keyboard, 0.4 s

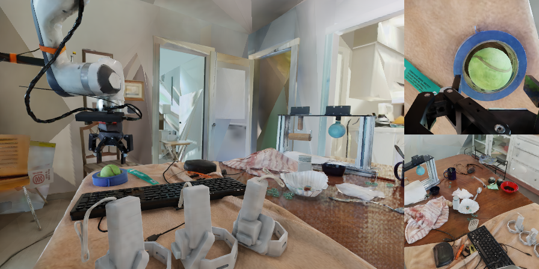R -309 158 693, 1 100 0, -100 1 4, 80. Camera 228, 0 7 100, 100 -3 0

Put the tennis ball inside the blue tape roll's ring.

> r64 z6
